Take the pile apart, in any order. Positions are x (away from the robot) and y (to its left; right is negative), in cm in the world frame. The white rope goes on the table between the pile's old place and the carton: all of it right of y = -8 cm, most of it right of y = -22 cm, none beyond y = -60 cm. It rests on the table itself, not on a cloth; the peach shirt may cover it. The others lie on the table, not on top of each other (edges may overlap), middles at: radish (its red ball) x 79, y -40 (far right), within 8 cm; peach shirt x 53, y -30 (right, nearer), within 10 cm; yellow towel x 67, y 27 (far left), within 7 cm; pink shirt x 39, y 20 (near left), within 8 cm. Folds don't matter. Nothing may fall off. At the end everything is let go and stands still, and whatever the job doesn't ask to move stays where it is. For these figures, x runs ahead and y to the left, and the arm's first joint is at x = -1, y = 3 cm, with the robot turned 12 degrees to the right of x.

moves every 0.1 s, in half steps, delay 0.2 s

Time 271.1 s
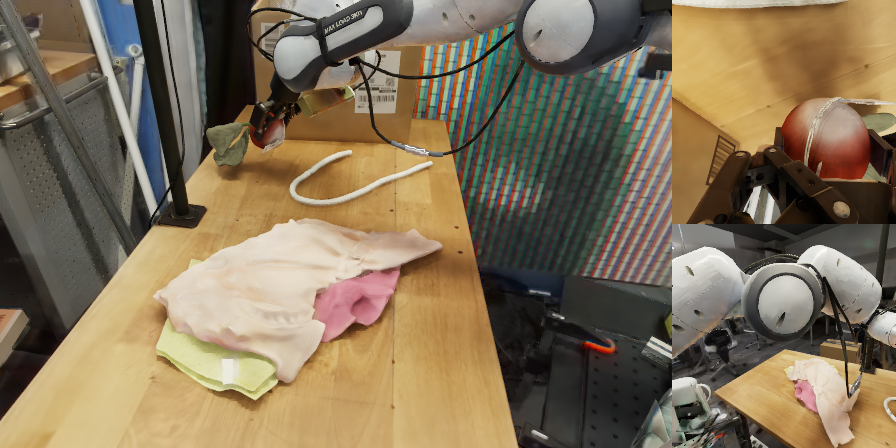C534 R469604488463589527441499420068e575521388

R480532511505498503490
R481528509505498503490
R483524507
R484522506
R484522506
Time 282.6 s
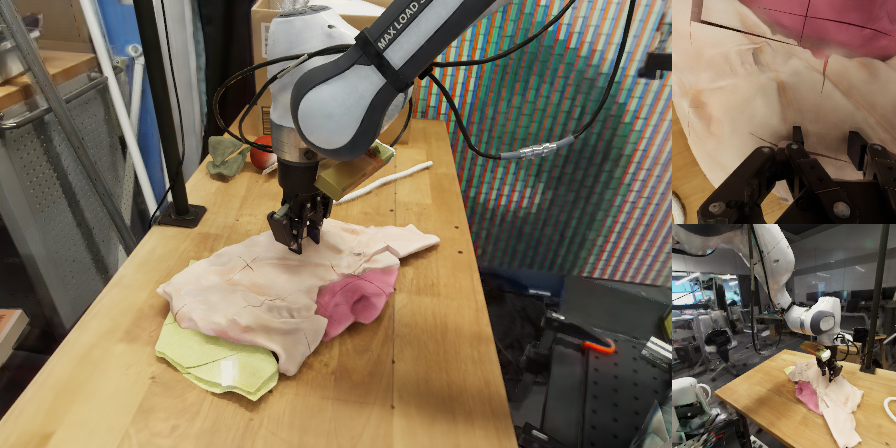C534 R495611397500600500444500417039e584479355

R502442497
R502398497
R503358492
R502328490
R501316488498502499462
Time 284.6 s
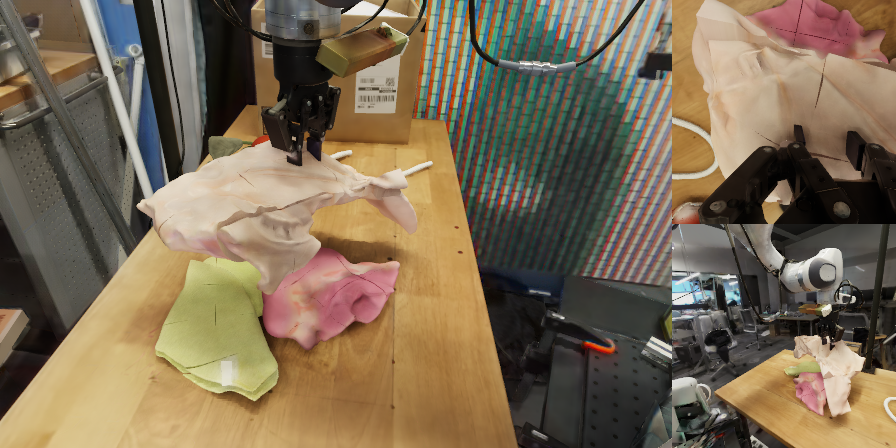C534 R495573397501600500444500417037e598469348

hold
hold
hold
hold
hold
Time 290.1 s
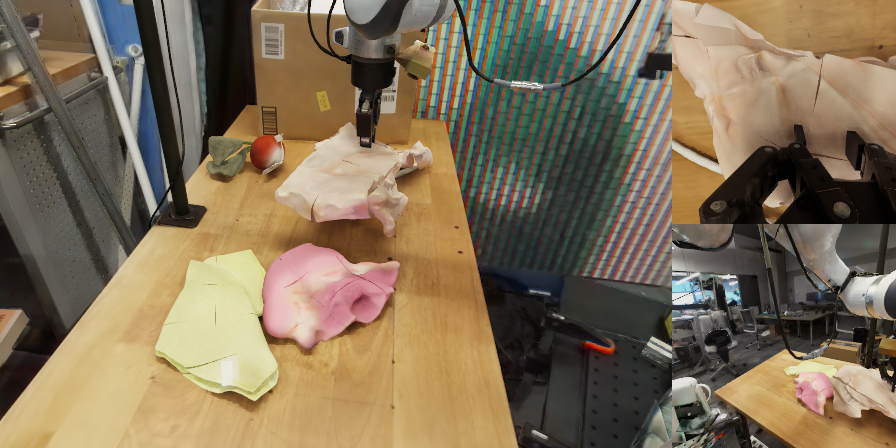C534 R522594454501600500477500403036e593481370

R488552511
R489546509
R487540508
R487534508
R489532509
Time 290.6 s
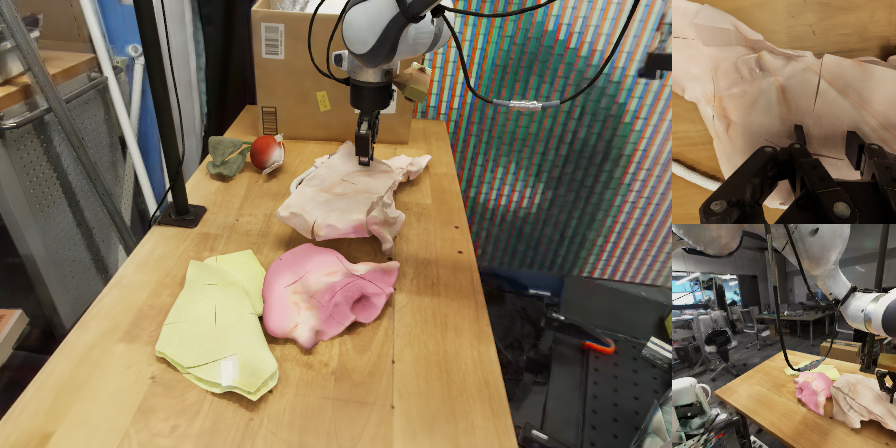C534 R522603454502600500477500403036e591483373

R490534508
R490538508
R490540508
R493538507500496503533
R493532507500496503533
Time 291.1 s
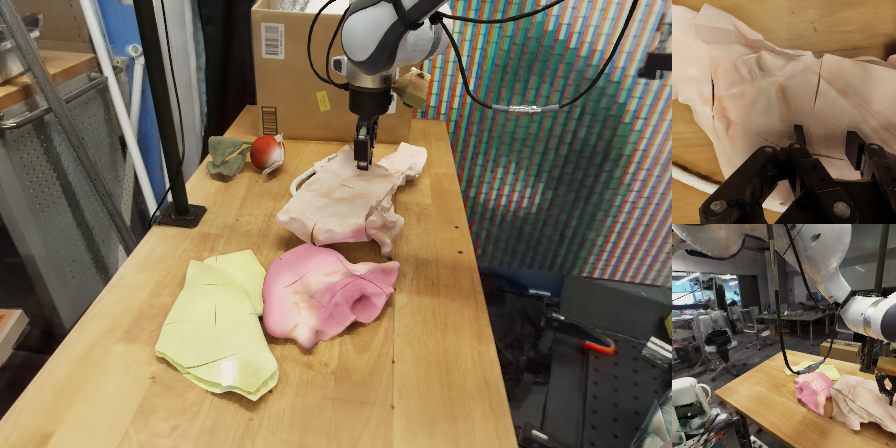C534 R521605454501600500477500403036e590484373

R493526507500496503533
R493524507500496503526
R493524510500496503517
R494520508499498502508
R497512508
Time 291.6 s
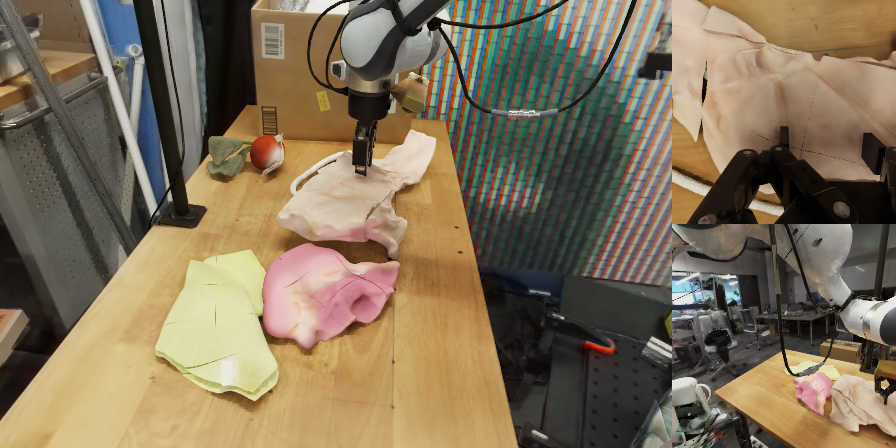C534 R521607454501600500478500402069e590485374

R495500507
R494492508
R494490505
R495494504
hold
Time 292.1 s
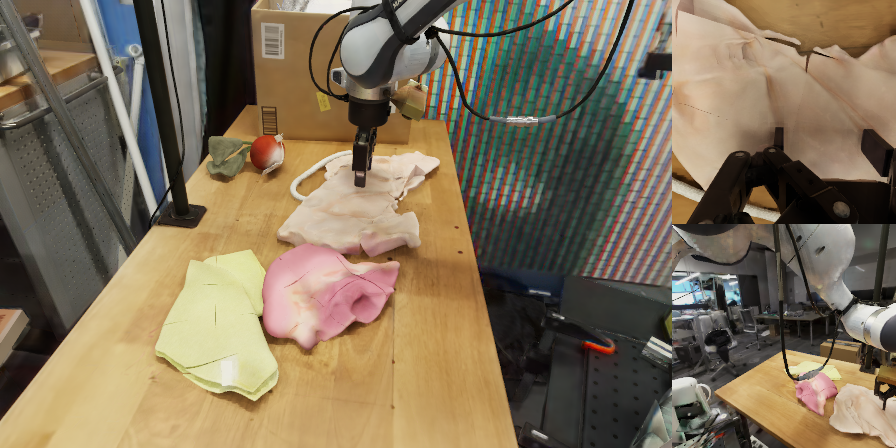C534 R521609455500600500479500402069e589487375

hold
R501502496
R502502494
R501500496
R501500496
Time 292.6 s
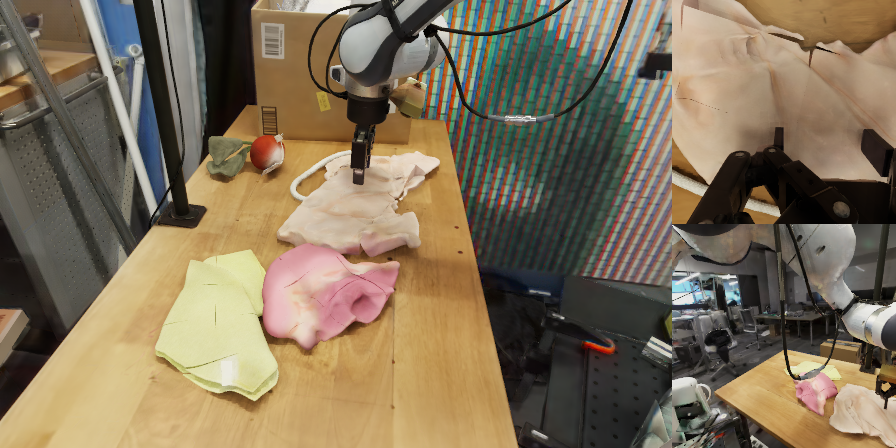C534 R520609456499600500479500402069e589487375

hold
hold
hold
hold
hold
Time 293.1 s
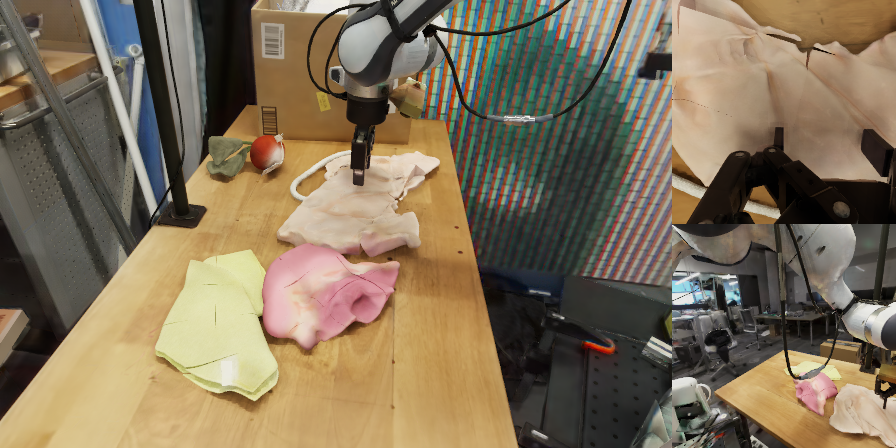C534 R520609455500600499479499402069e589486374

R502468501500500500507
R502438501500500500507
R497402483502506501514
R495374465502510501509
R494398432503514500506
R493432409501514498500
R496472392501514498500
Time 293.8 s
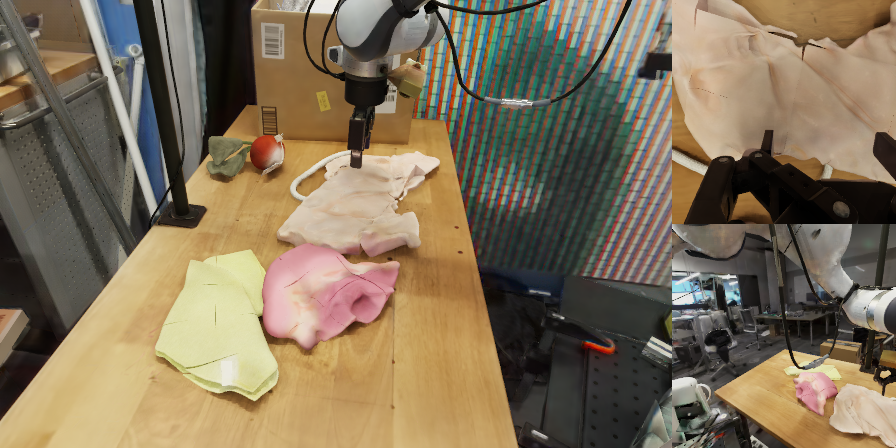C534 R517595454499600499476499403084e590483371

R507498410501512498500
R509504411502512497500
R508502413506512499500
R502498406506514502500
R504494422506510502500
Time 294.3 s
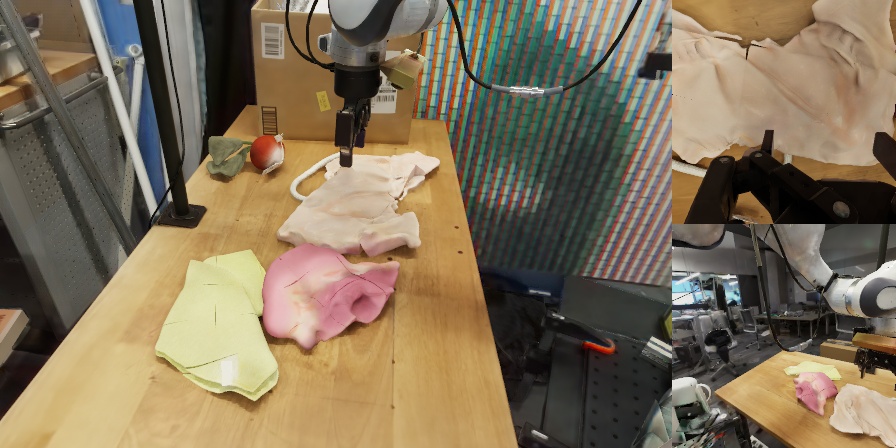C534 R514593437501600497470497405084e593477363

R503492416508510503500
R501492415509512501500
R501494405509512501500
R504496422509510501500
R503496419509510501500
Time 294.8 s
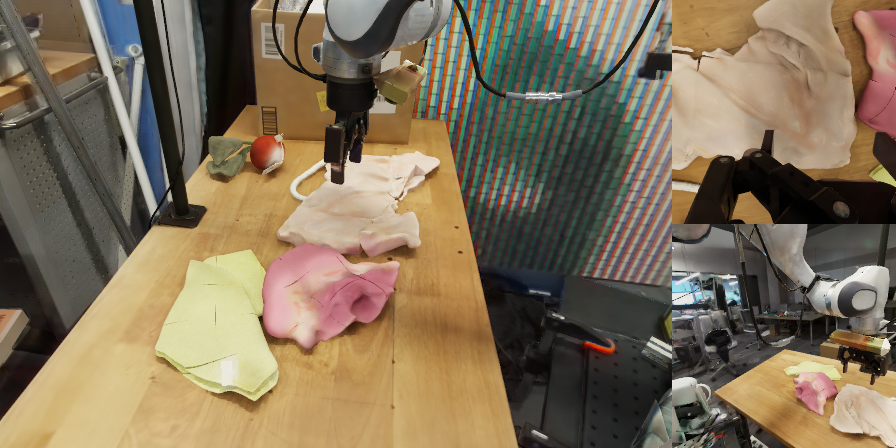C534 R510593422501600496463497407084e594474358

R503494419509510501500
R502494411509512501500
R503494426509510501500
R503494423510510502500
R504496425510510502500
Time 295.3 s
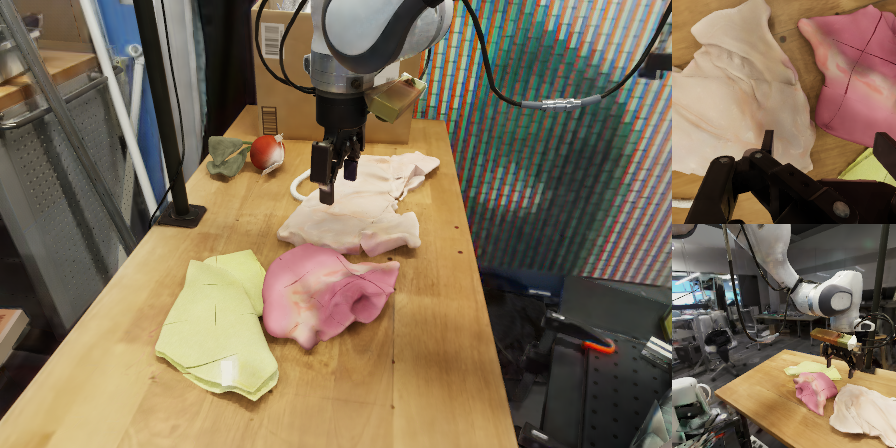C534 R507593406501600496457497410084e596471352

R506496426510510502500
R505496430509508501500
R509494453509506501500
R509494463510504502500
R511494471510504502500
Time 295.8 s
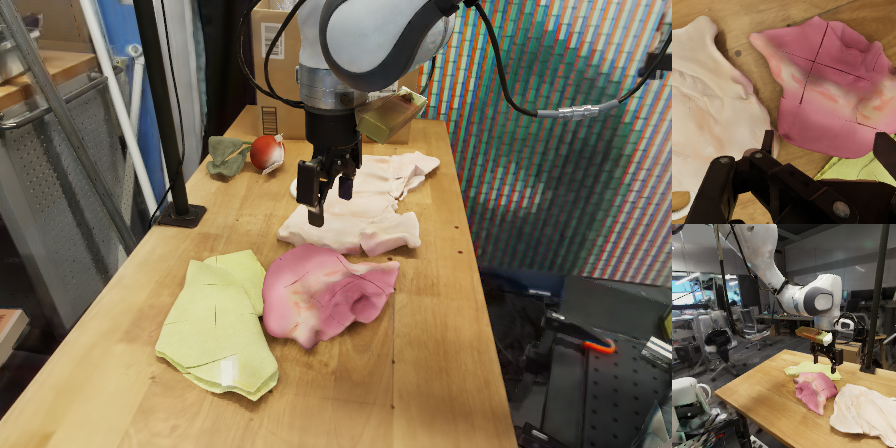C534 R504593393502600496453497412084e597470348

R511496474509504504500
R511496474509504504500
R512496476508502503500
R511494478508502503500
R511494478508502503500
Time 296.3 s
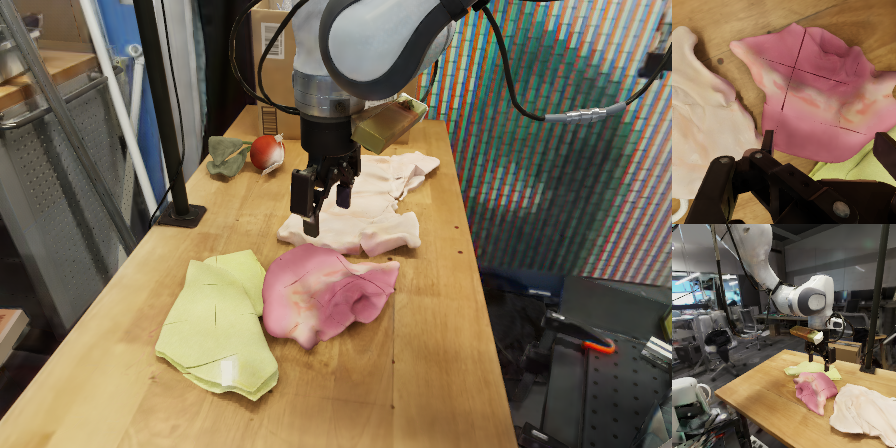C534 R504593388502600496451497413084e598469347

R511494478508504503500
R513494482508502503500
R514494488509502504500
R515494493509500504500
R514496498509500504500
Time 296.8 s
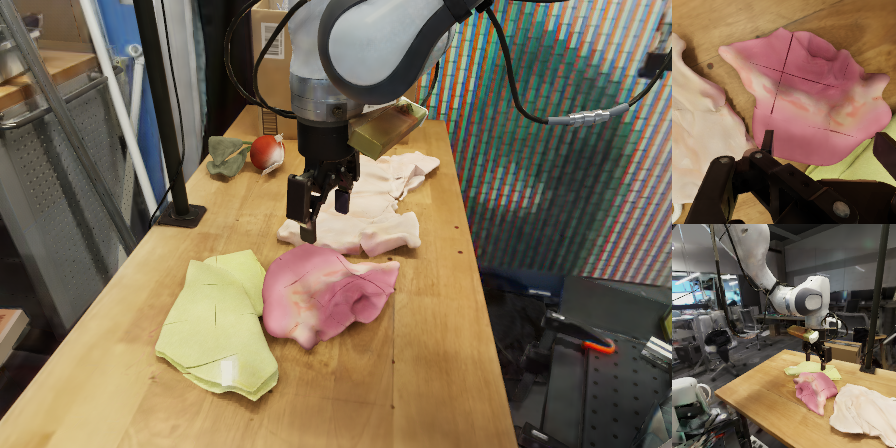C534 R503593385502600496450497414084e598469346

R514496498508500503500
R514496498509500501500
R514496498506500502500
R511496498
R507496500
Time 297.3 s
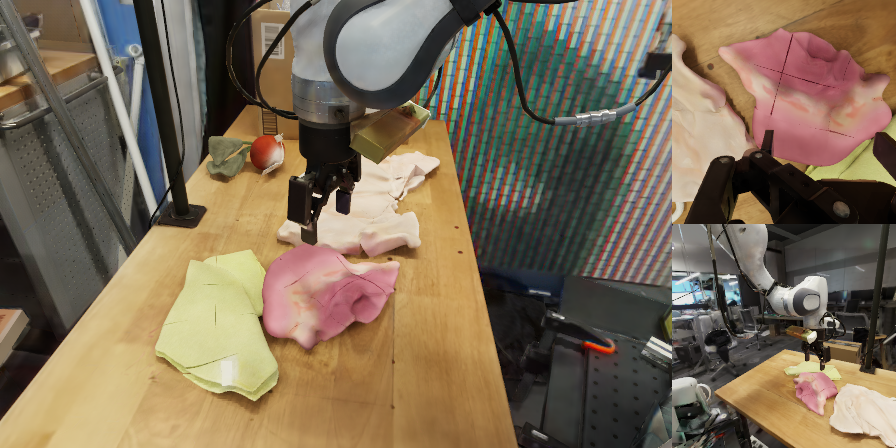C534 R504593384501600499450499414084e599468345

R505498503
R501500506
R498502503
R496504502
R494504501
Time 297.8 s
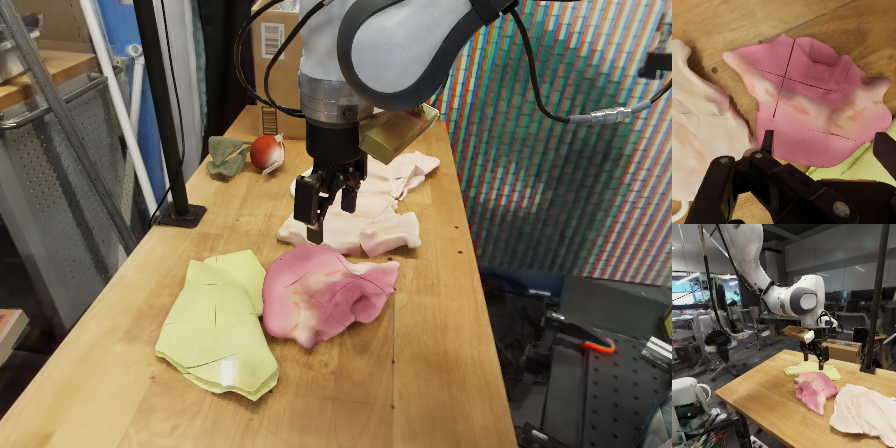C534 R505592384500600500449500414084e601467344

R496504499
R494504501
R496504502
R496504502
R496504502
R496502502
R496502502
R496500502
R496498502
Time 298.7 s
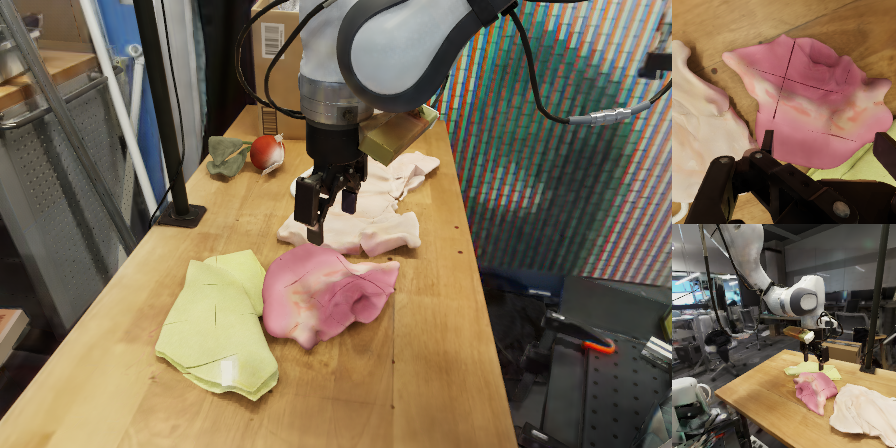C534 R505593384500600500449500414084e601467345

R496498502
R496498502
hold
hold
hold
hold
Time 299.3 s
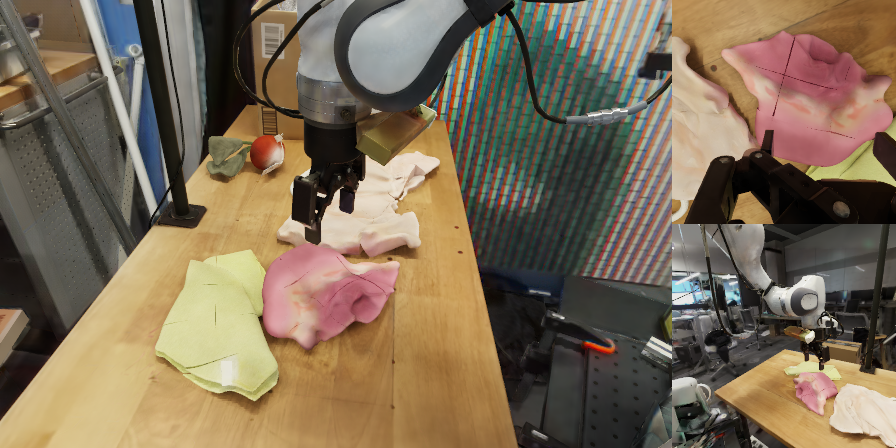C534 R504593384500600500449500414084e600468345

hold
R503524500
R503550500
R502578501
R500598503
R503592502
R505584503
R506572502
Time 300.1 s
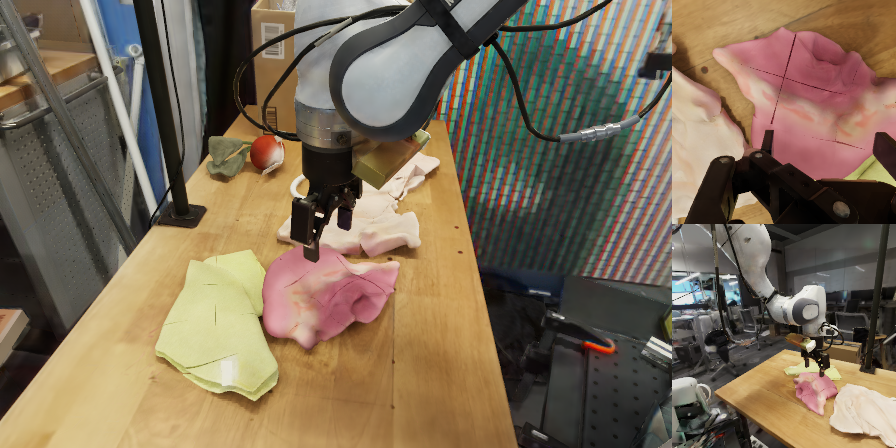C534 R504604385501600499449500414084e594471348

R506560502
R506554502
R506542502
R506530502
R506516502503500502460
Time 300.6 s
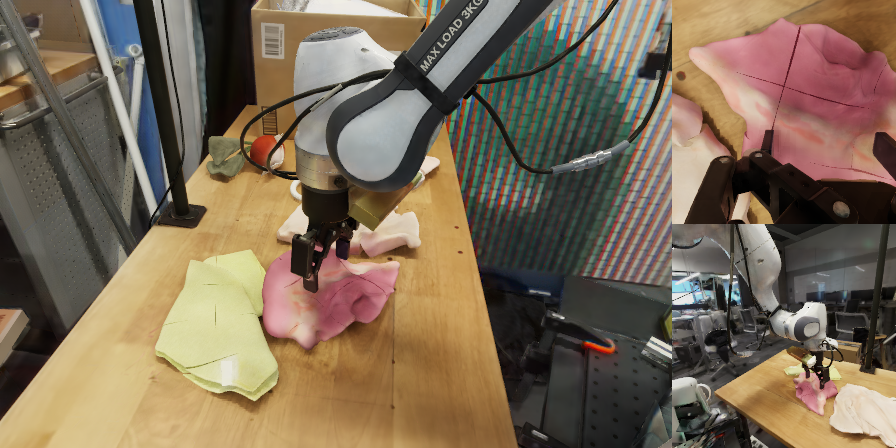C534 R504616385501600498449499414084e588475351

R506506502503500502460
R508500503503500502460
R508500503504500501460
R509500501503498500460
R508500496502500501460
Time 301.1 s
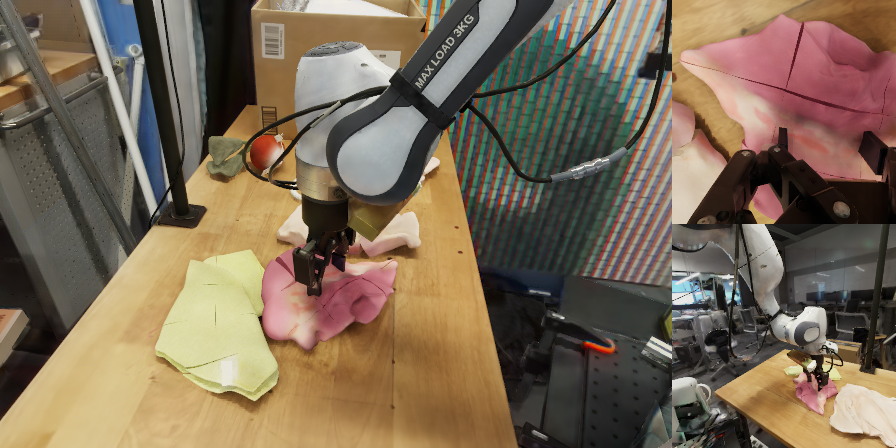C534 R504618385500600499449499414053e586476351

R507500493502500501460
R509502494500500500465
R509502494501500498465
R509500494500500497465
R508500496
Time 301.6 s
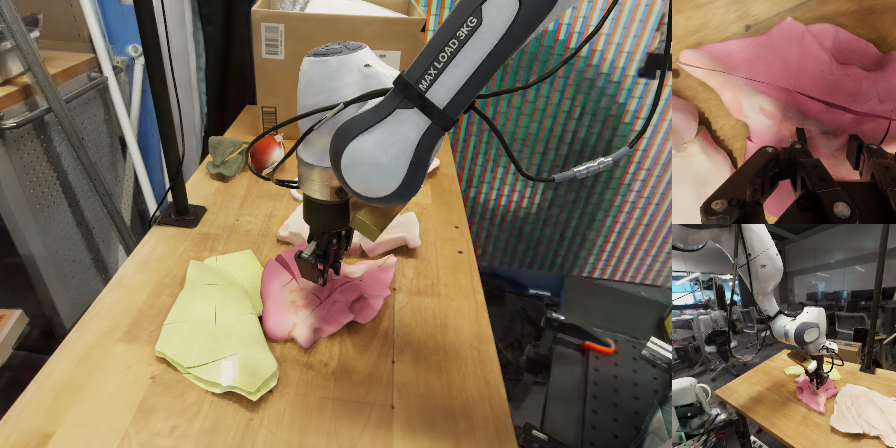C534 R504618385500600500450500414034e586476351

R507498497
R503498500
hold
R501474498
R502452494
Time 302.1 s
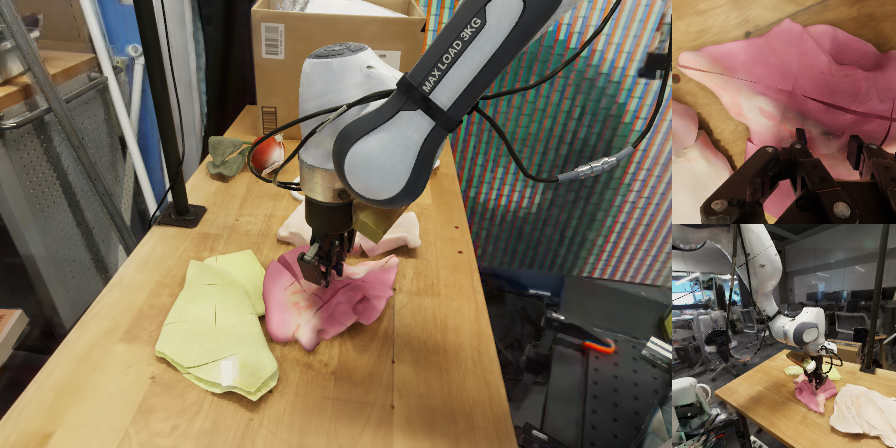C534 R505619385500600500450500413034e587476351

R504414488
R503384485
R503376485
R503382485
R504418488
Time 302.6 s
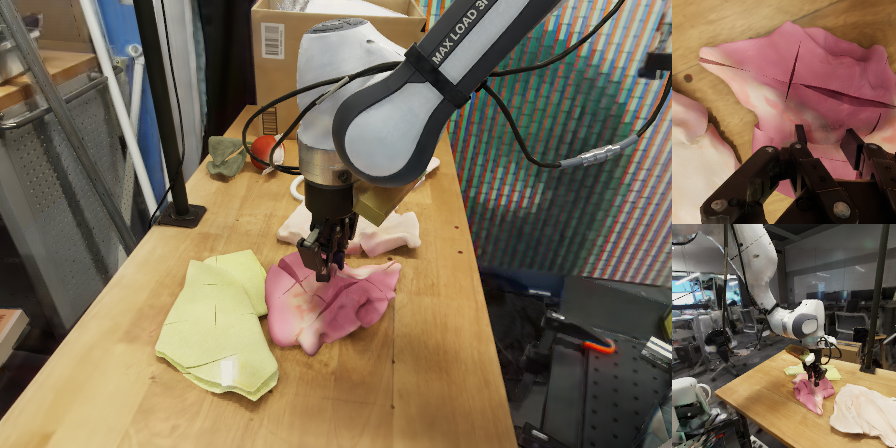C534 R505607384501600500450501414034e592472348

R504452491
R500478493
R498492496
R494494498
R491492499
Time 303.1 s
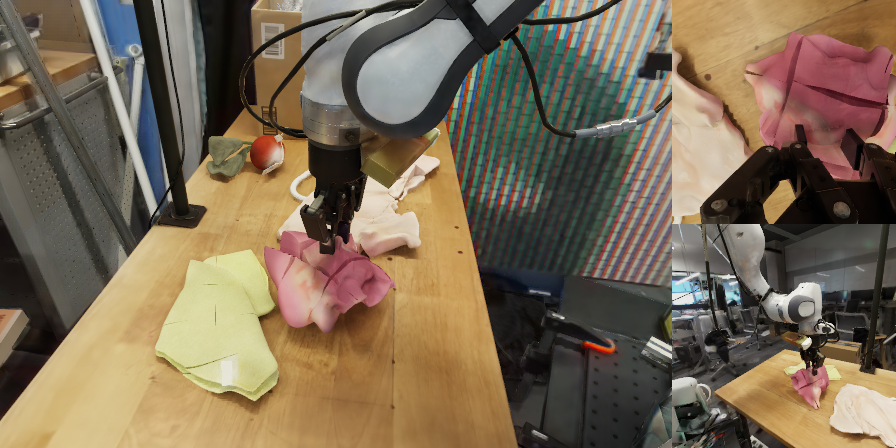C534 R507598382501600501450501414034e599468345

R491490499
R491490499
R491490499
R493492500
R494496501
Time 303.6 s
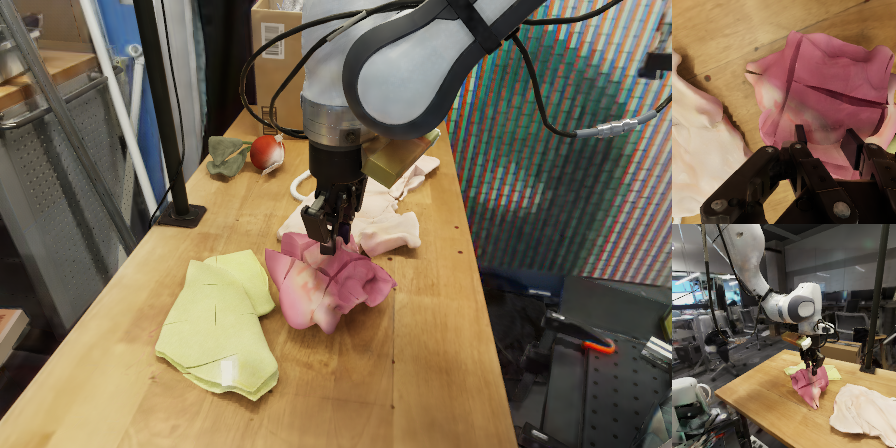C534 R506598382501600501450501413034e599468345

hold
hold
hold
hold
hold
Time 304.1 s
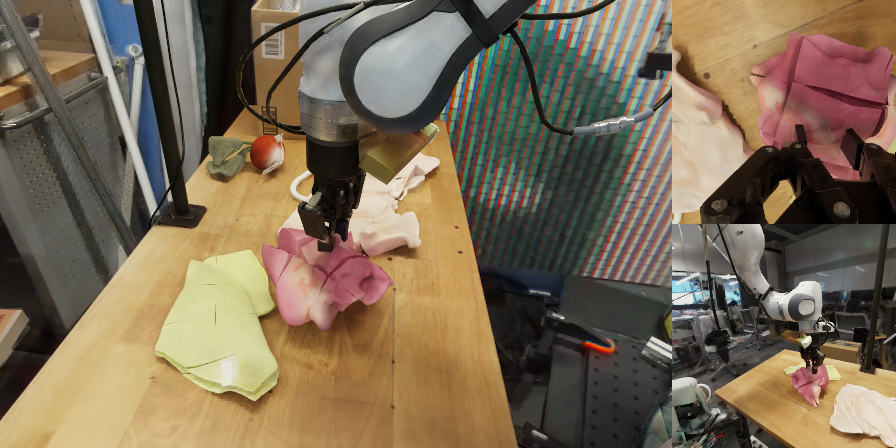C534 R506597382501600500449500414034e599468345

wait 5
R505486479500496500490
R509468460500492500490
R517458434500488500490
R524450417502486501490
R534450407500484503490
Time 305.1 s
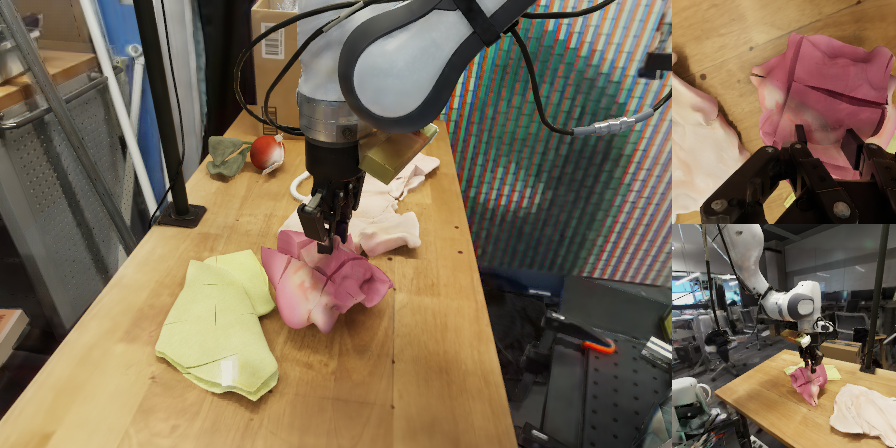C534 R505595379501600499452500412034e601467343

R543464401500484503490
R549478400502486501490
R550488401503486502490
R549494400503486502490
R545496402503488502490
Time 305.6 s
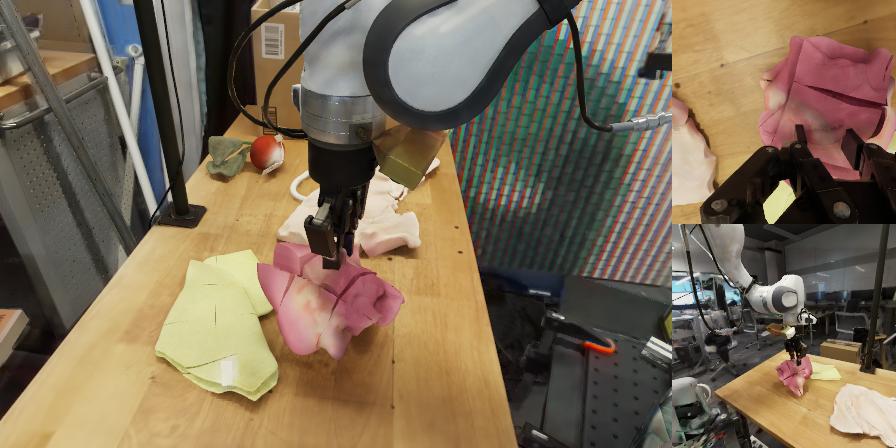C534 R509590361501600499462500408034e608464338

R542496402502488504490
R533496433504494505490
R532496434503494507490
R531496431503494507490
R532496417503492507490
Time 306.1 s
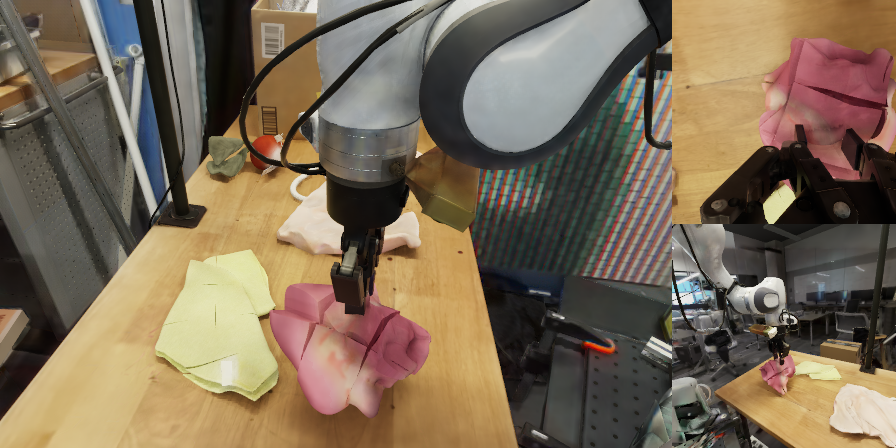C534 R514590345503600499471500404034e613463333

R532510410503492507490
R532522410503492510490
R530532419503492510490
R522552447503496507490
R517562473503500507490
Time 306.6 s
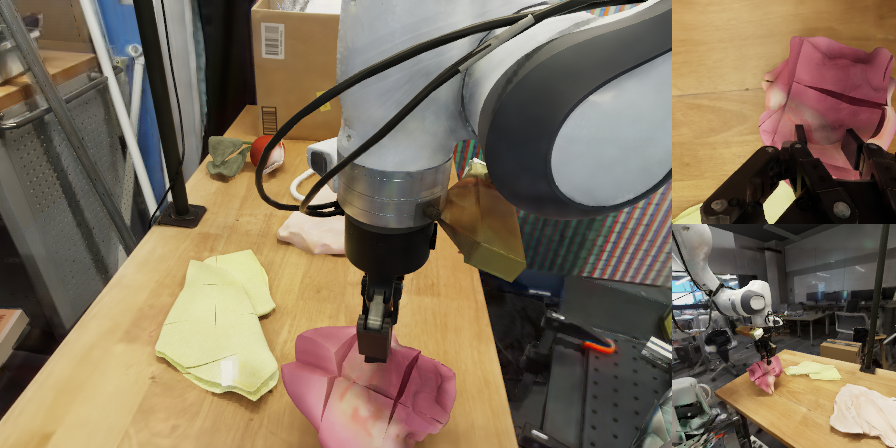C534 R519593328503600499479500402034e616462330

R507568490503504507490
R501562498503504507490
R499556502503504507490
R498548503504502505490
R497540505505502506490
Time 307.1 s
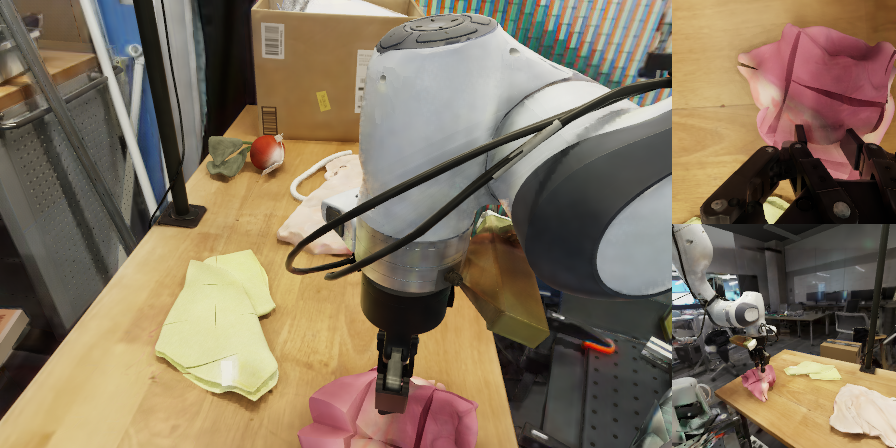C534 R521603324503600498480499402034e612463330

R498534506505502506490
R497528508505502506490
R499526509505502506490
R499524509505502506490
R499524509505502506490
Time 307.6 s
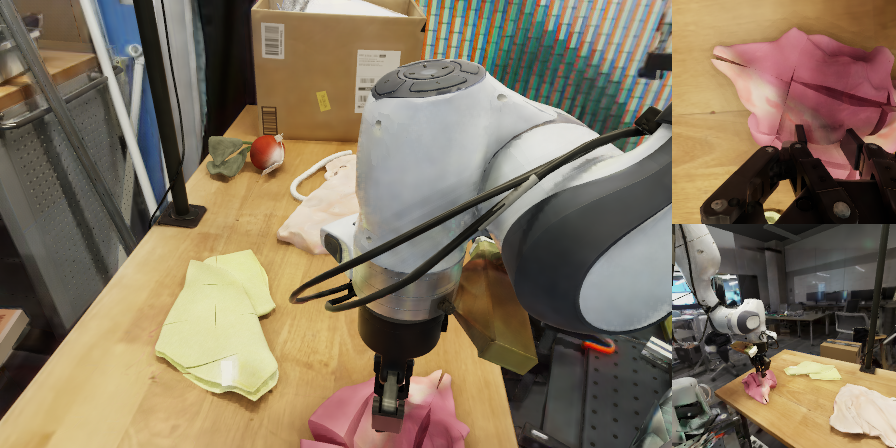C534 R521609324503600498480498402034e606464331

R499522509505502506490
R500516510505502506532
R500512510505502506532
R500508510505502506532
R500506510505502506525
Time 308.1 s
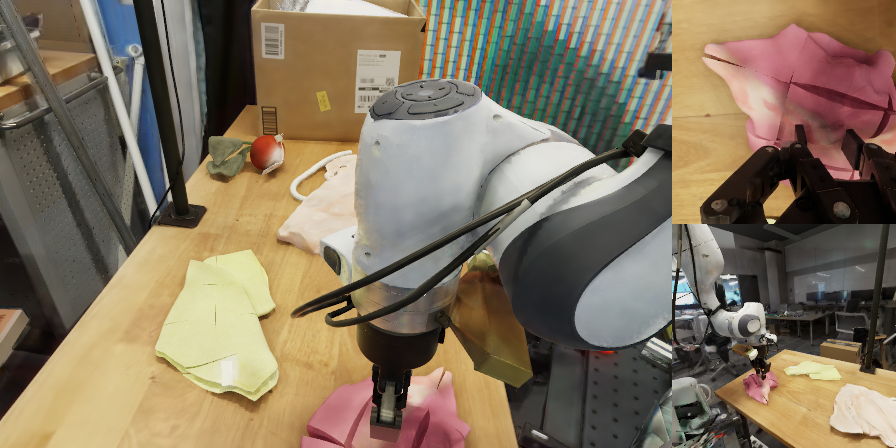C534 R521611324503600498480498402042e604465332

R500504510505502506516
R500504510505502506507
R501504508
R504502505
hold
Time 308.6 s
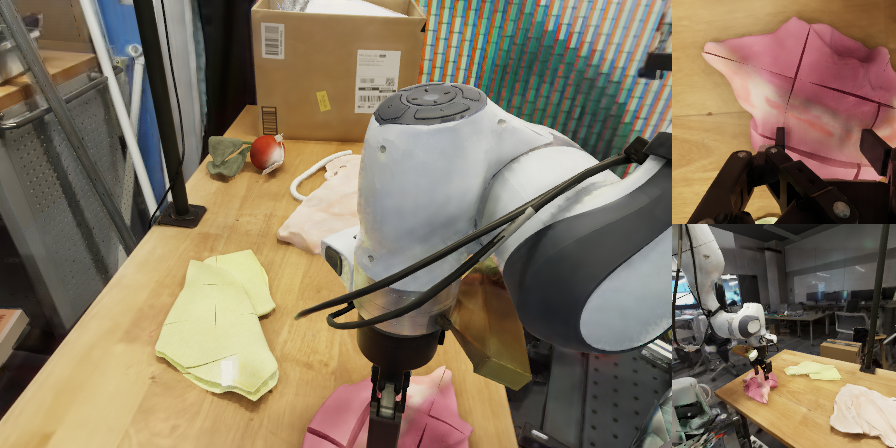C534 R520612325501600500479500402066e604465332

hold
R500496497
R500496497
R500496497
hold
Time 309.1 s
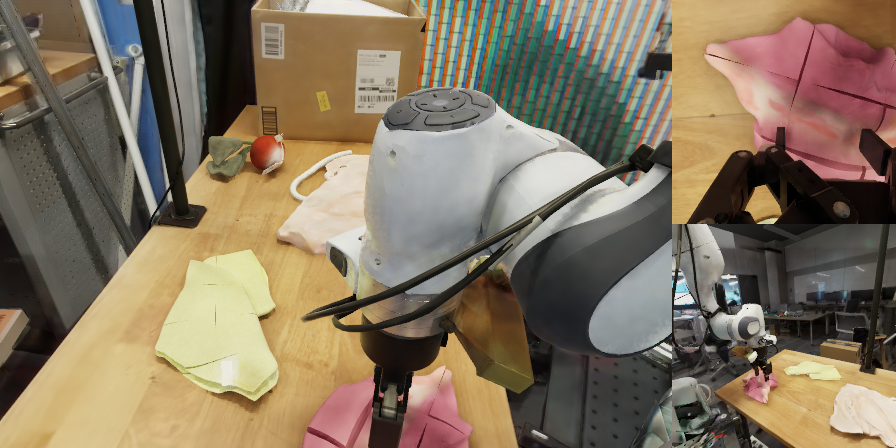C534 R521612325500600500479500402066e604465332

hold
R499496502
hold
hold
hold
hold
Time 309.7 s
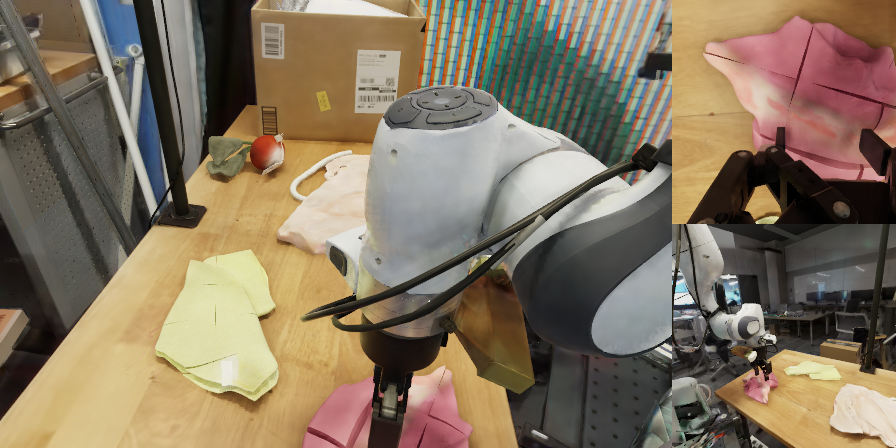C534 R520612325499600500479500402066e604465332

R503474500500500497506
R503448500500500497506
R502406501500498497515
R500372500498496499510
R478388514497494498509
R458418529496492499500
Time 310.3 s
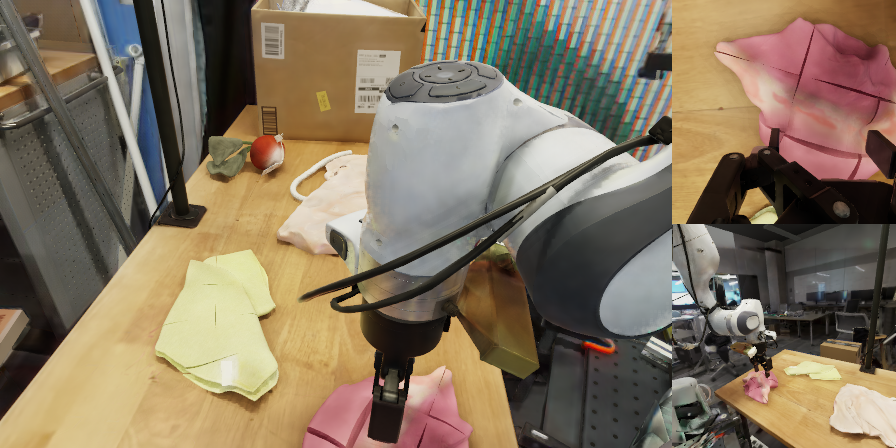C534 R520603326500600502479502402083e609464331

R445454540495490497500
R434486549493490495500
R424504556493490493500
R415514558493490493500
R411518560496490492500
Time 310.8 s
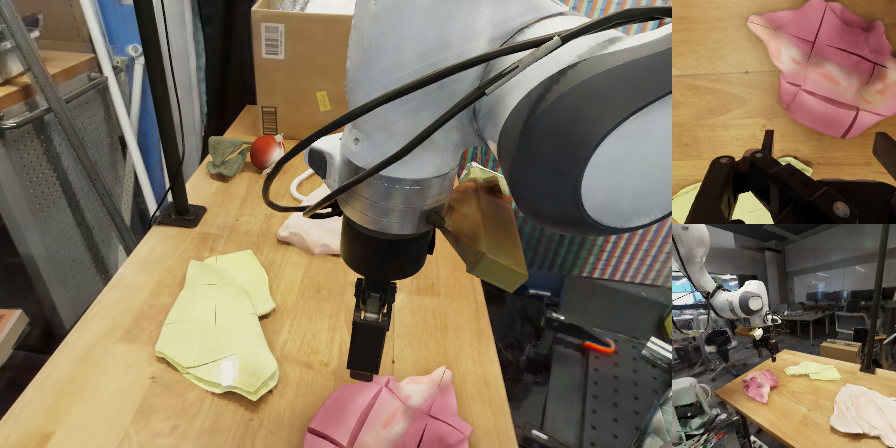C534 R512590334497600502482502402084e615463331

R407520562496490492500
R407520562496490492500
R407518562496490492500
R408518565497488493500
R408518565497488493500
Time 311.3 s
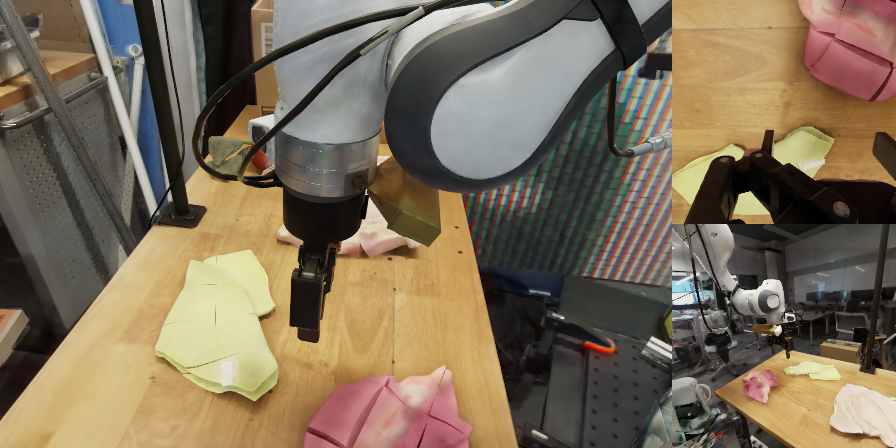C534 R498591345497600501485501401084e603466336

R408520565497488493500
R408520565497488493500
R408520565497488493500
R409522563496490495500
R412522558496490495500
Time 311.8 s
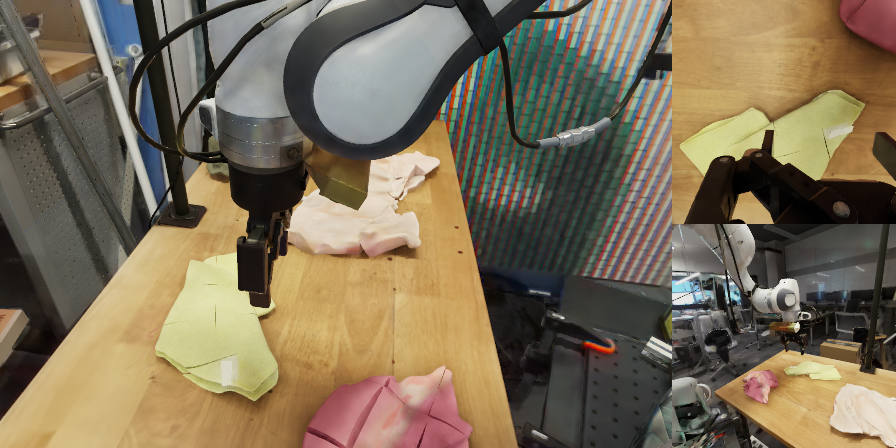C534 R484590356498600502489502401084e592471341

R422522552495490494500
R432522545495490494500
R448522532496492495500
R457522526496492495500
R462520522496492495500
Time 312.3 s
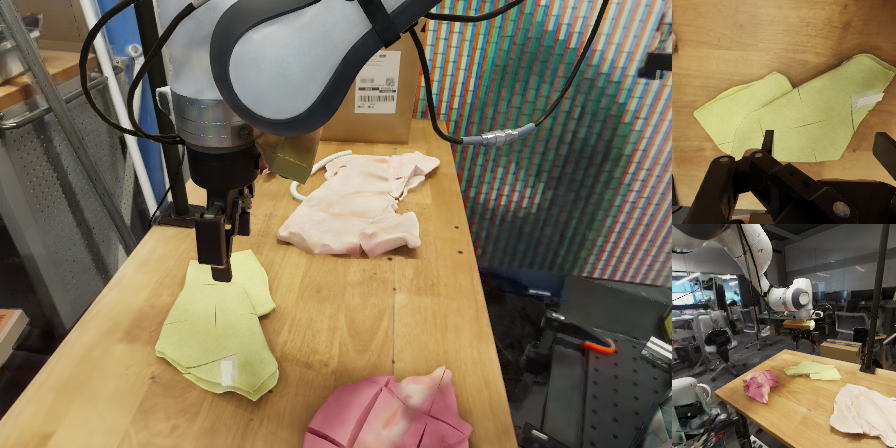C534 R473591365498600502492501400084e583477345

R468518521496492495500
R471518521496494495500
R473520520496494495500
R475520519496494495500
R475522519496494495500
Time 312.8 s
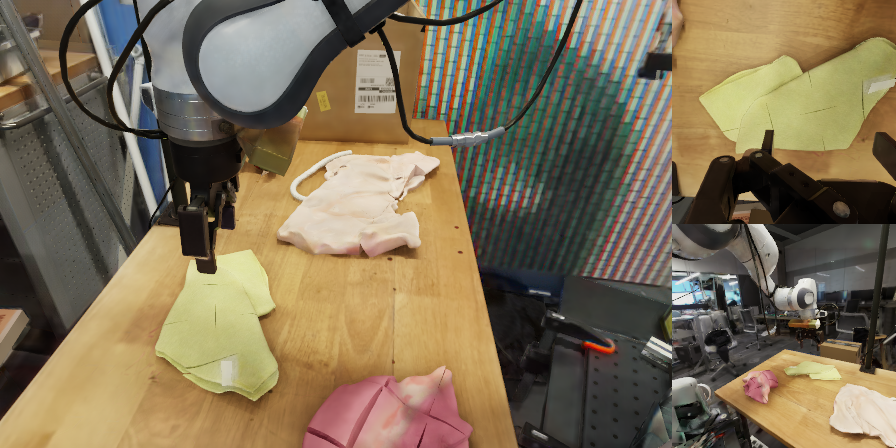C534 R468591368498600502493502400084e579480347

R476522517496494495500
R481522513496494495500
R486520510496494495500
R490520508496494495500
R491520506495494497500
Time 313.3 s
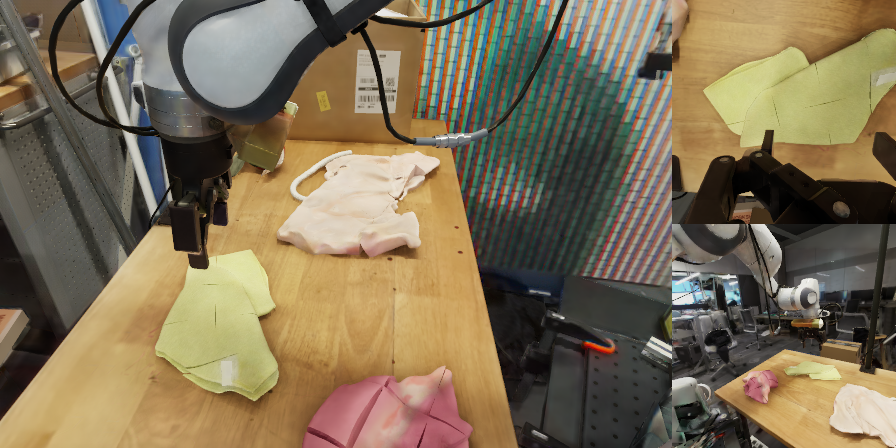C534 R466591370499600502494502400084e577482347

R492520504495494497500
R492520504495494497500
R493518503497496498500
R493512500
R495506497
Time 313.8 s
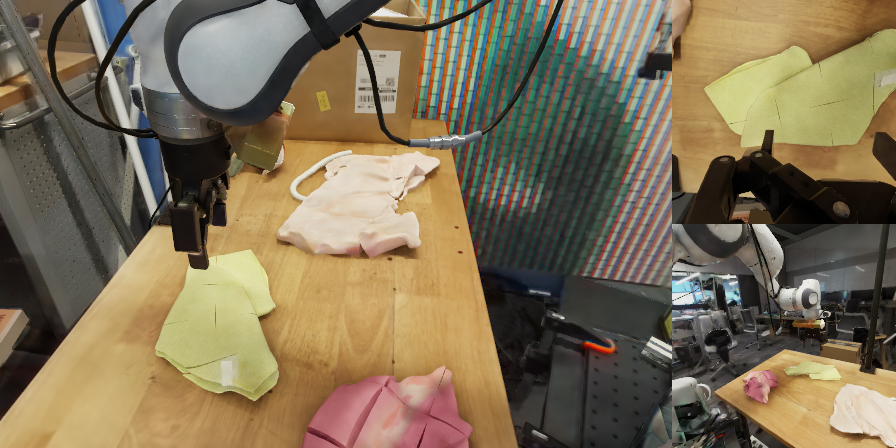C534 R465593371500600501496501400084e576483348

R496500495
R501496496
R502494497
R504496498
R504498498
